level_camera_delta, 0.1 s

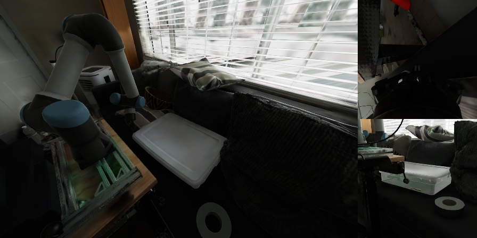R -382 635 660, 10 72 -68, -11 69 71, 1. Camera 905, -4 61 79, 100 6 0

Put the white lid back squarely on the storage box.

R508501499500500500499
